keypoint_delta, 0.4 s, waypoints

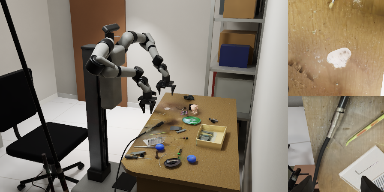R 22 677 1575, 2 100 0, 93 -2 -36, 43. L 159 683 1923, 2 100 0, -94 1 33, 89. Camera 821, 0 34 94, 100 0 0

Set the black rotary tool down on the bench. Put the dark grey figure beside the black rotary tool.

R531527543505500508488502493 L614510621493498489500501513
